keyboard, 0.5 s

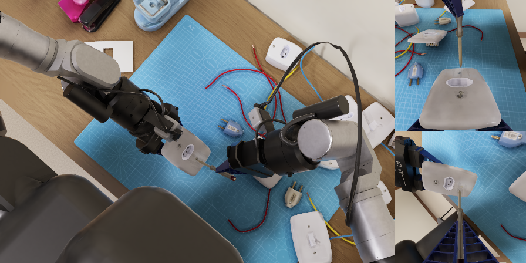R 52 986 92, -65 76 -5, 75 64 -15, 10. L -33 1055 146, 65 61 -45, -56 0 -83, 37. Camera 1127, 0 98 18, 100 0 0

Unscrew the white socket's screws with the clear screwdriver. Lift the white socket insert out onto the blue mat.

R> d2 f4 s2 k9 e12 j6 x10 L> x17
